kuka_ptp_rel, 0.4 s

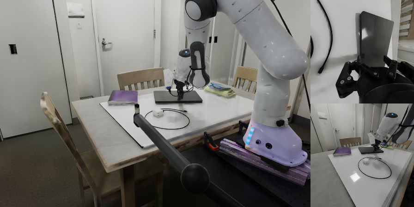R joints 45 41 -48 -134 -36 195 165, 603 -24 63, 49 -26 -84, 75 -38 55, 87. Camera -405 734 494, 80 -47 -37, -50 -86 0

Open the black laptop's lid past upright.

PTP_REL {A1 -0.10, A2 0.08, A3 0.03, A4 0.01, A5 0.00, A6 0.08, A7 -0.01}
GRIP(88.0)
